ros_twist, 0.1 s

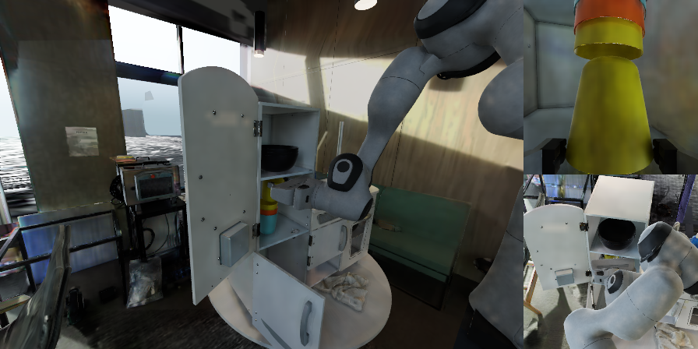R 554 34 572, 98 21 6, -21 98 -1, 72. Camera 63 485 755, 77 -59 -23, -60 -80 2

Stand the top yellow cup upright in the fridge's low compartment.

twist: {linear: {x: 0.000, y: -0.003, z: 0.006}, angular: {x: 0.00, y: 0.00, z: 0.00}}
gripper: {position: 0.069}
